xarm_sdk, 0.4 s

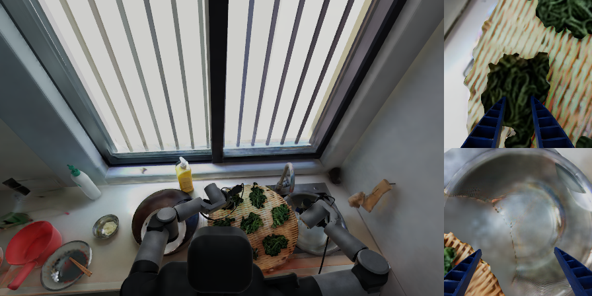R 396 -515 298, 35 -32 -88, -61 -79 4, 100. L 532 -91 238, 40 -33 -86, -78 -61 -13, 33. Camera -91 -27 1367, 69 -1 -73, 0 -100 1
right.set_servo_cartesian([395.9, -514.6, 298.5, 177.3, -28.0, -36.3])
right.set_gripper_position(835)
left.set_servo_cartesian([532.0, -90.8, 238.2, -171.6, -29.9, -56.2])
left.set_gripper_position(277)

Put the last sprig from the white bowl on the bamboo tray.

right.set_servo_cartesian([395.7, -514.5, 298.2, 177.2, -28.0, -36.3])
right.set_gripper_position(834)
left.set_servo_cartesian([528.7, -89.0, 245.7, -171.7, -29.8, -56.1])
left.set_gripper_position(358)
